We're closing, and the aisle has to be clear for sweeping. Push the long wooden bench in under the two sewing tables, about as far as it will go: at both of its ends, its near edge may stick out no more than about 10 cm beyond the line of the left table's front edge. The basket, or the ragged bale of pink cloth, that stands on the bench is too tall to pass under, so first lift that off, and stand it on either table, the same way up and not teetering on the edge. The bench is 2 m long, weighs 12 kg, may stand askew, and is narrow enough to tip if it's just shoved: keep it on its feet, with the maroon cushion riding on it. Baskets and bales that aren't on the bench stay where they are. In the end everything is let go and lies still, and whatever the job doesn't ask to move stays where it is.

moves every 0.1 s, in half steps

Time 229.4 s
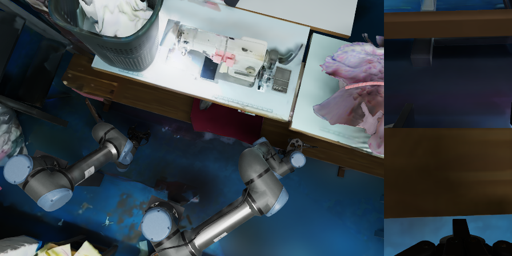C578 R638939301514596522595493469000 L417997357523558578596500471087

L499496492
L499498492
L499498494
L499498494
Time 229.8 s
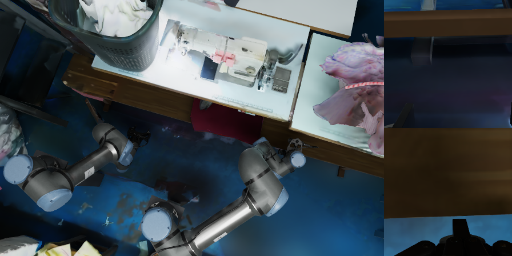C578 R638939301514596522595493469000 L417997356523558578596500471087

L498498494
L498498494
L498498496
L500498496
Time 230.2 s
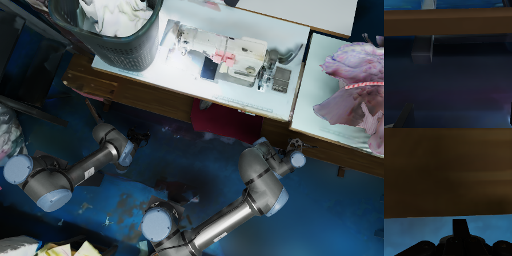C578 R638939301514596522595493469000 L416997355523558578596500471087

L500498496
L500496496
L498496496
L498496496
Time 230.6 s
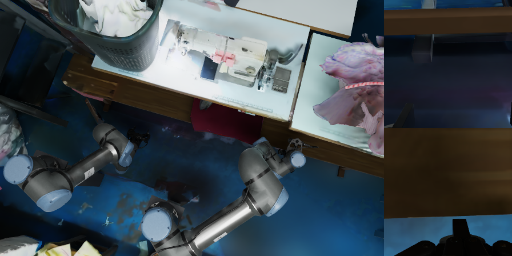C578 R638939301514596522595493469000 L416997354523558578596500471087

L500498496
L500498496
L500498496
hold
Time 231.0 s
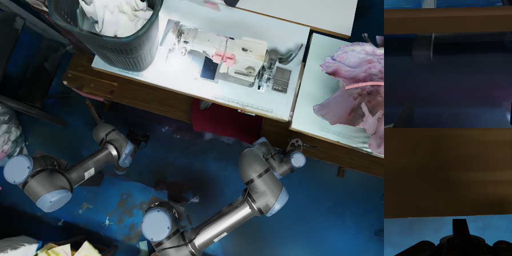C578 R638939301514596522595493469000 L416997353523558578596500471087

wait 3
R498498490
R493494479
R495494478
R501484478500502500540
